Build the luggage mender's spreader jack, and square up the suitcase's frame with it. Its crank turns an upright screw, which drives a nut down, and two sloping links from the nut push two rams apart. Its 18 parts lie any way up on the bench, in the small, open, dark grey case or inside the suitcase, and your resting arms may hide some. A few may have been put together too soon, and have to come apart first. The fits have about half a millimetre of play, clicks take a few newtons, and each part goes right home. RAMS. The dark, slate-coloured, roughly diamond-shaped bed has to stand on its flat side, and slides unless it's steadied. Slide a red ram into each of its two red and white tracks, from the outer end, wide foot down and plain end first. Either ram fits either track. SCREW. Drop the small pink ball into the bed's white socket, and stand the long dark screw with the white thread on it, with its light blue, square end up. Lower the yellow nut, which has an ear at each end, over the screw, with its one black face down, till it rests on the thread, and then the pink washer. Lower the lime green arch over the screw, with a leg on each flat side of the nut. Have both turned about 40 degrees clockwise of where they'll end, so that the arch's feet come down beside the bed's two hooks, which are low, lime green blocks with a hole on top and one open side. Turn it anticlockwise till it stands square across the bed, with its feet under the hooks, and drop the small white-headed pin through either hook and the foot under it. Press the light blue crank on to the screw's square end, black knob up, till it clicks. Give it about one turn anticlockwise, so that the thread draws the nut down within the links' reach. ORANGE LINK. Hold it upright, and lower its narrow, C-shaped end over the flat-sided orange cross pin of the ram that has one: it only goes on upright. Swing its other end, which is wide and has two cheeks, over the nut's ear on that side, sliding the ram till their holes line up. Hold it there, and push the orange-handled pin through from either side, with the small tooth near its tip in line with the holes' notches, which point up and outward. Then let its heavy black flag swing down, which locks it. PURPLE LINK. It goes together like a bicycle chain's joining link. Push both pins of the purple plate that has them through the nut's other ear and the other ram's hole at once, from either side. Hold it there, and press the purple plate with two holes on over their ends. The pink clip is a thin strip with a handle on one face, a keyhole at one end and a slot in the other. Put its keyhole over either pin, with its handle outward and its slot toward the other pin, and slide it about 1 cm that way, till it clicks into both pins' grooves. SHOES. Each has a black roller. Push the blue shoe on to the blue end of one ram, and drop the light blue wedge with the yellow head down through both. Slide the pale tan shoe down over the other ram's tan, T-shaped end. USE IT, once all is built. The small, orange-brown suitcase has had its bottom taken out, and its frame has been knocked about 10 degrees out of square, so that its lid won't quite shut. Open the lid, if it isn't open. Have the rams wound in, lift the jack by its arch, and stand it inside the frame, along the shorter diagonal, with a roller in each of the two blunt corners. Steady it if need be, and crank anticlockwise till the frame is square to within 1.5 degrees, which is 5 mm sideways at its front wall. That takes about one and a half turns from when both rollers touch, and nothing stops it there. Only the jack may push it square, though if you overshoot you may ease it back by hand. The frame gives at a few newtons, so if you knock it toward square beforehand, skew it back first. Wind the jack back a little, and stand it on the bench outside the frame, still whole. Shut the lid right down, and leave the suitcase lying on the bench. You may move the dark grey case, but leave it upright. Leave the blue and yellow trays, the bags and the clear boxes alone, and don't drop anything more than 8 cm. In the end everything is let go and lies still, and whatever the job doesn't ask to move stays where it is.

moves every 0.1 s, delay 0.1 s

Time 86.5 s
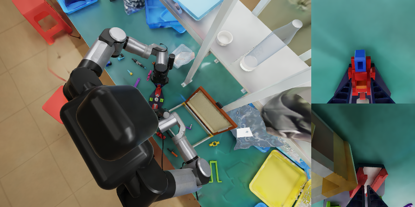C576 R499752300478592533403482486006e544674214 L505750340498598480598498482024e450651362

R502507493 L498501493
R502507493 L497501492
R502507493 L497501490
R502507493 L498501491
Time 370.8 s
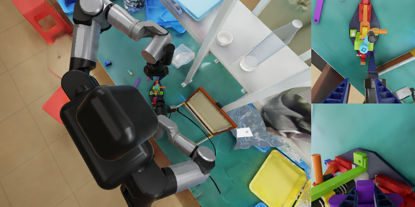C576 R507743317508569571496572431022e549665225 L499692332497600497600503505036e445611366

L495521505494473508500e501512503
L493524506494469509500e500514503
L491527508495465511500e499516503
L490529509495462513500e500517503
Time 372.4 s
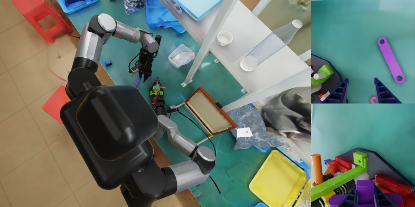C576 R507743317508569571496572431022e549665225 L473740350475583450425516564036e440638368

L479520509504478513500e495511499
L481516508503482511500e496509499
L487512506502487507500e497506499
L491508504502493504500e498503500
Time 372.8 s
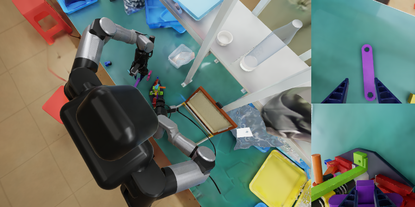C576 R507743317508569571496572431022e549665225 L466746353476582448409501542036e438641368

L496503501501498502500e499502500
hold
hold
hold
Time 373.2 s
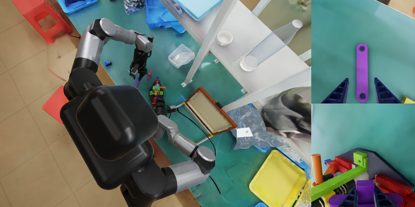C576 R507743317508569571496572431022e549665225 L465747353476582448409499541036e438642368

hold
L499508498
L498513496
L497513496499501500500
L497511498
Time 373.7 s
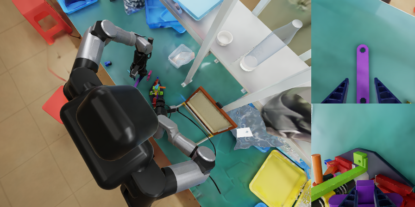C576 R507743317508569571496572431022e549665225 L464751352476582448409500541036e438644367

L498507499
L499505499
L500505499
L499506498
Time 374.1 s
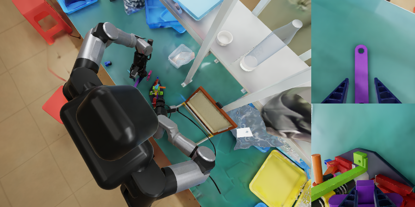C576 R507743317508569571496572431022e549665225 L464753351475581447409499541036e439646367

L499506499
L499505499
L499505499
L499504499
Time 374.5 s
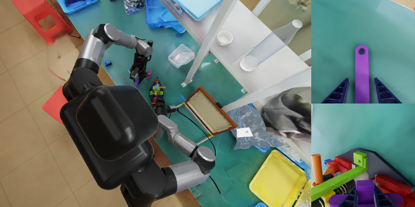C576 R507743317508569571496572431022e549665225 L464755351476581447409500541036e440648366

L499502500500500500464
L499501501500500500464
L499501500500500500478
L499501500500500500483
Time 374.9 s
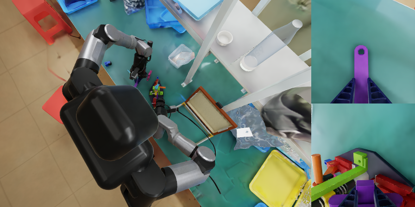C576 R507743317508569571496572431022e549665225 L463756351476581447409500541018e439647366

L499501500500500500483
L499501500500500500483
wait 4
L500480500
L500460500
L502450501
L502451498
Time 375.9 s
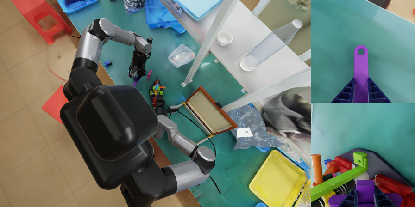C576 R507743317508569571496572431022e549665225 L463743351476581447409499541018e436640368

L502470499
L503490500
hold
hold
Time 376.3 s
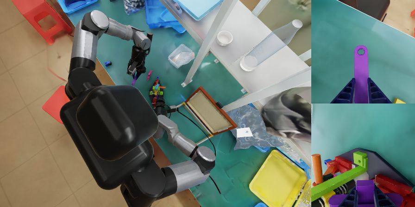C576 R507743317508569571496572431022e549665225 L463736351476581447409500541018e433634370

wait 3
L501499499e500499500
L502501495499502498490e499501500
L503503490496503496490e498504500
L504505485494504494490e496508500
L506507481493504492490e495510499
L507507476491505489490e493511499
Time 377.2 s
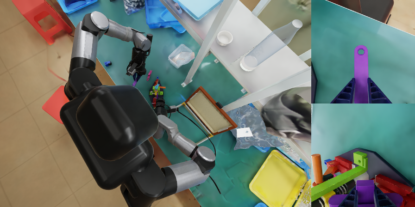C576 R507743317508569571496572431022e549665225 L465738345479579443412511546018e431636369

L508507473490506488490e492513498
L509506471490506487490e491515498
L511506469489505484490e489516497
L511505468489505482490e487517496
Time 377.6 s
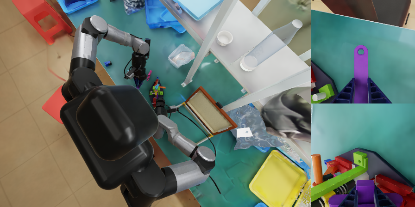C576 R507743317508569571496572431022e549665225 L470740334490573433421535551018e428642368

L512504469490504482490e486518495
L514501469490503480490e485518494
L514500471491502478490e483518493
L514499474492501478490e482518492
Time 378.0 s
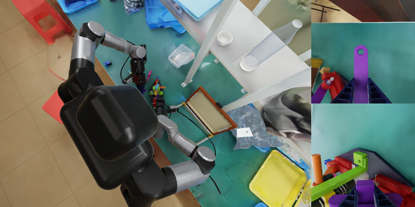C576 R507743317508569571496572431022e549665225 L475741322506564423440563548018e422649366

L515498477494500478490e481518491
L515497481496499477490e480517490
L515496485497497477490e478516489
L514496490499496478490e478514488
